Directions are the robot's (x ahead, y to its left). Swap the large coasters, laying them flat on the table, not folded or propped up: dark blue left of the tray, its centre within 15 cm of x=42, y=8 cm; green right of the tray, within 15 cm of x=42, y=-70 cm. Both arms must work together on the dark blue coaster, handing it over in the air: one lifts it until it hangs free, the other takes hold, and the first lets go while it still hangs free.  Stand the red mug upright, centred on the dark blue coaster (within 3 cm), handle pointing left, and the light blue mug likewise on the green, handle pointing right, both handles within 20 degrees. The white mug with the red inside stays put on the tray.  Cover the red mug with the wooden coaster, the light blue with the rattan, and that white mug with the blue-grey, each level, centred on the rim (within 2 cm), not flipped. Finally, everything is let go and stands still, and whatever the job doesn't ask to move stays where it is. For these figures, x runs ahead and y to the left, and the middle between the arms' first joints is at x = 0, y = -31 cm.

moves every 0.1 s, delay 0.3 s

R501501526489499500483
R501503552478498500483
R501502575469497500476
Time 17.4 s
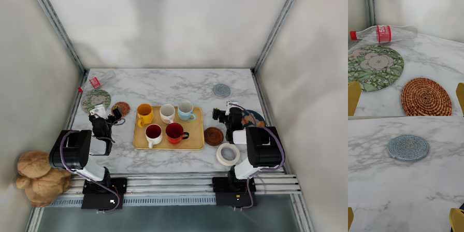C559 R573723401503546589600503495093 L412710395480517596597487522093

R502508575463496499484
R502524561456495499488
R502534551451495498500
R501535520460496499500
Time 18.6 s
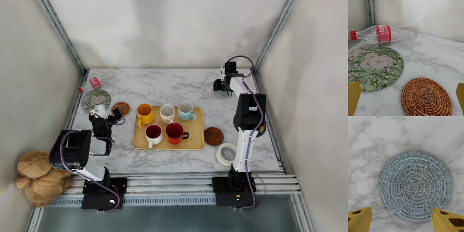C559 R573725440500586550600501499058 L412710395480517596597487522093

R501503502
R500503501
hold
hold
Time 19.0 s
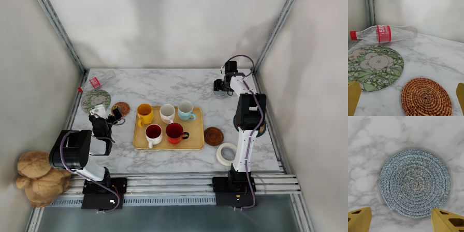C559 R573724440500587549600500500058 L412710395480517596597487522093

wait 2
R505510503496501501500
R511520504492502501500
R512526503490503501500
R510529496490502500500
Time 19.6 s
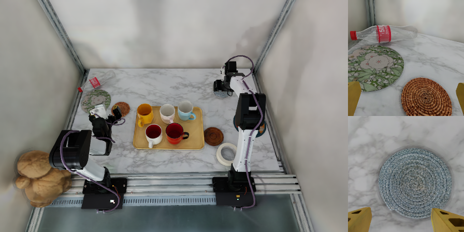C559 R573725440500588548600500500058 L412710395480517596597487522093

R504522492492501500500
R500514494496500500500
R500508497
R499507498
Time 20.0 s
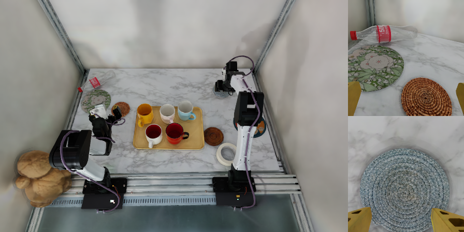C559 R577732442501591542600500497058 L412710395480517596597487522093

R499508498
R498510498
R499512498
R499514498
R499514498
R499513498
R498510499
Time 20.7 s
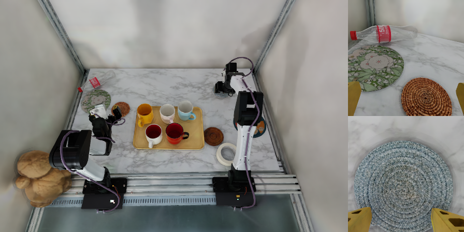C559 R577734442501592540600500497058 L412710395480517596597487522093

R498509499
R499507499
R500505499
R500505498
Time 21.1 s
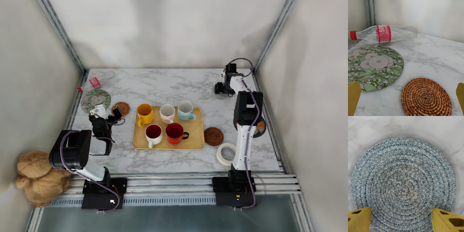C559 R577736441501592540600500497058 L412710395480517596597487522093

R499505496
R499505495
R500505495
R500505495
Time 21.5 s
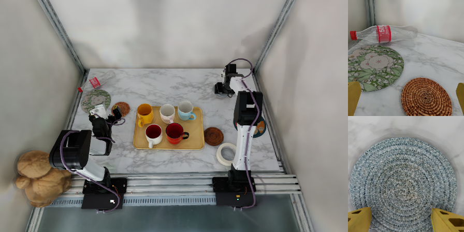C559 R577736442501591542600500497058 L412710395480517596597487522093

R500505495
R500505495
R500505495
R500505495
R484504495497497500500 L521503521490505492484
R468503495497494500500 L541506541480510484484
R453503495498491500500 L559505559472514476476
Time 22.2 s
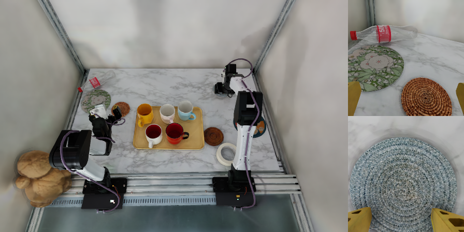C559 R577736443501591542600500497058 L412710395480517596597487522093

R441503495498488500500 L567509560466516472484
R437503495499488500500 L571526550459518470477
R441504494499488501500 L575543540452520470484
R445504495499489501500 L581545530450520470478
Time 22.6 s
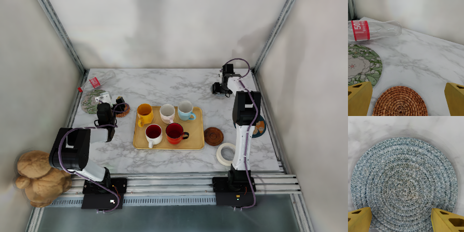C559 R571736443499591543600500502058 L422705411491529595596477516066

R447504496500490501500 L586535525452520469485
R445504497501489501500 L589534516453520469487
R443505498502489501500 L590539510453520469494
R442505500503489502500 L587552500452520469500
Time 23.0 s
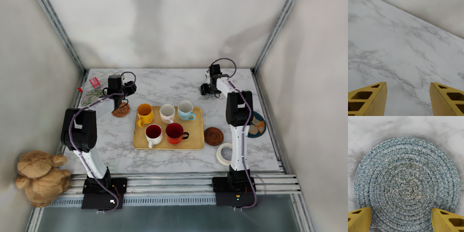C559 R554736442494590543599500514058 L443709432519558579589457511037

R442505501503489502500 L585560495451520469500
R442505502504490502500 L559547483461515477500
R442506501504490502500 L535528474472509485500
R442505500504490502500 L515509468481505492500
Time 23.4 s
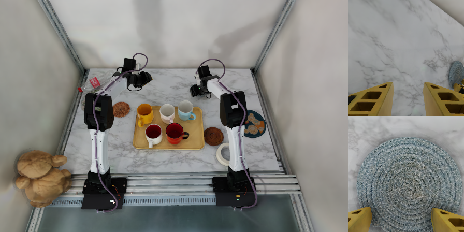C559 R538736441489589544597500525058 L469717446550571550577437513028

R442505500505490503500 L510493482490503493500
R446504500505491503500 L509491489494502495500
R451504500505492503500 L508491491495502495500
R455504501504493503500 L507492494497502496500
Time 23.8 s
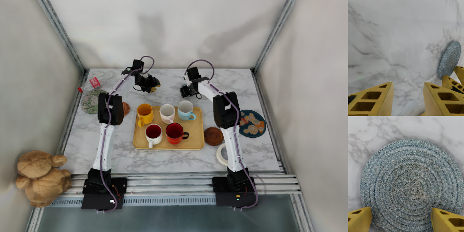C559 R522736441483586547594500535058 L478729444562573527570432523028

R458504501504493503500 L505495496498501498500
R459503500504493503500 L503498497
R459503499504493503500 L502500499
R468502499503495502500
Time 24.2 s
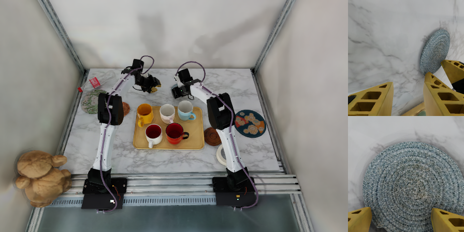C559 R509736441477583551591500542058 L480727441565572523568431525028

R477502499501496502500
R486487499
R490472499
R491458499
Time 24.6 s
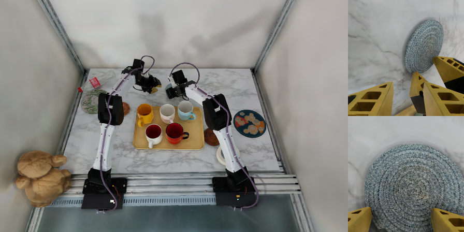C559 R501736441472580553588500547058 L481727441566572522567430525028

R490444500
R489447504504499502500
R489456505505499503500
R490467503505499503500
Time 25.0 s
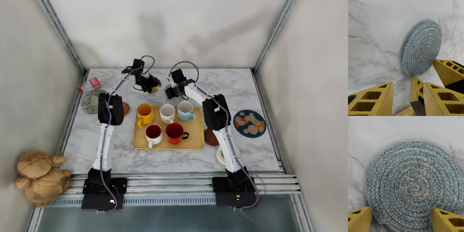C559 R500734440473583549588500547058 L481727441566572522567430525028

R489469504506499503500
R488467507507499504500
R488466507507499504500
R489467507507499504500
